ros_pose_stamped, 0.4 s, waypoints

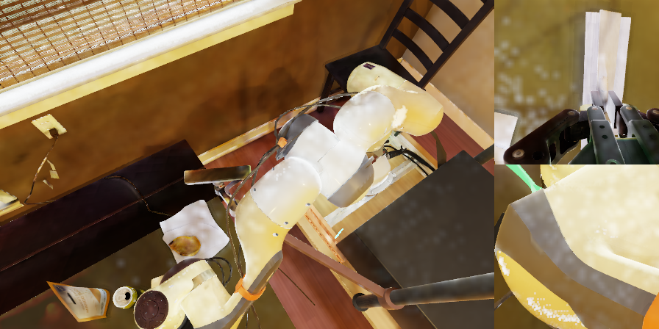R 762 108 64, 3 1 -100, 89 46 3, 9. Camera 607 214 1040, -25 -38 -89, -83 56 0
pose: {position: {x: 0.7623, y: 0.1081, z: 0.0636}, orientation: {x: 0.518, y: 0.855, z: 0.011, w: 0.008}}
gripper: {position: 0.0088}

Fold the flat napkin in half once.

pose: {position: {x: 0.7771, y: 0.1120, z: 0.0667}, orientation: {x: 0.524, y: 0.851, z: 0.022, w: 0.010}}
gripper: {position: 0.0004}
